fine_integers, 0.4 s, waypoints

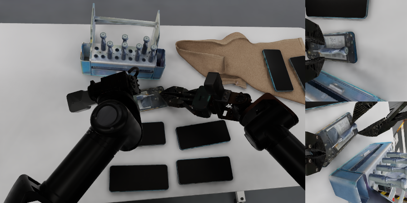R 543 13 20, 39 76 -52, 89 -46 0, 0. L 520 113 55, 31 -30 -90, 94 23 25, 26. Camera 152 207 889, 38 -16 -91, -6 -99 15
54328,1265,1970,-20189,-12373,-11367,0,51967,11257,5524,17190,20793,-463,2582

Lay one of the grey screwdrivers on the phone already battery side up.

53842,1054,4369,-20181,-12516,-11199,0,49521,10928,7807,16909,21707,-1933,7693
